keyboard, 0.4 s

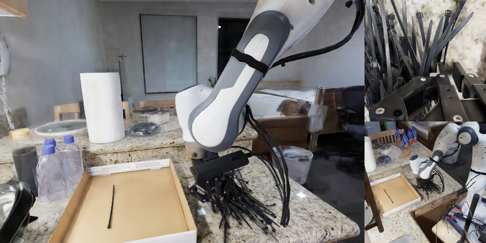R 87 374 492, 21 98 -1, -94 20 -27, 15. Camera 394, -1 24 97, 100 2 0

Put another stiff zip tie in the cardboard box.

> d1 x1
